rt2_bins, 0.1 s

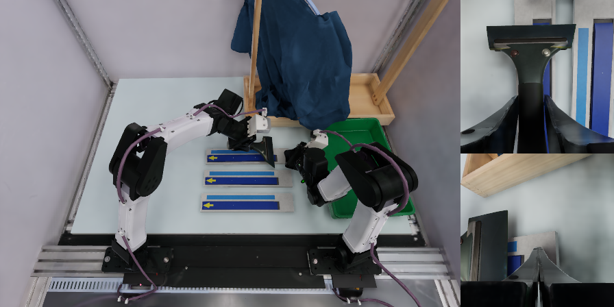R 369 -177 36, 92 18 -33, 0 -88 -47, 0. L 366 -31 89, 6 -70 -72, -100 -2 -7, 28. Camera -126 11 858, 51 2 -86, 1 -100 -2

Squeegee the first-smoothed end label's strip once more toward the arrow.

0 126 129 124 128 131 128 255 128 128 128 128 128 128 255
